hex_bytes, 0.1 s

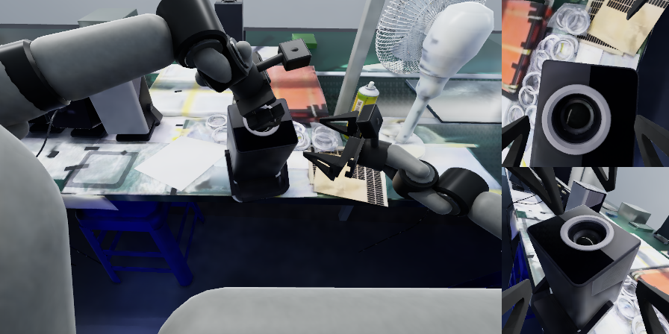R 138 328 405, -86 7 51, 47 -31 83, 89. L 34 272 444, 43 76 48, 31 38 -87, 88. Base. Camera 586, 0 72 70, 100 0 0

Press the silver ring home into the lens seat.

80880480080080080000080A7FB7FB80A80880600F800800800
